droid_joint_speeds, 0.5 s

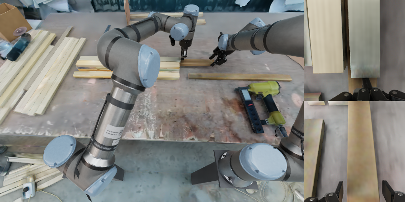R joints -89 -126 -93 -50 121 -89, 659 -341 39, 1 52 -86, 100 -1 0, 63. L joints -118 -143 -51 -76 90 -118, 663 -144 60, 0 0 -100, 100 0 0, 1. Camera -109 -1 757, 52 5 -85, 5 -100 -3

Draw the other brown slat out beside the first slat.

[0.01, 0.00, -0.01, 0.02, 0.00, 0.02, 0.28, 0.00, 0.00, 0.00, 0.00, 0.00, 0.00, 1.00]
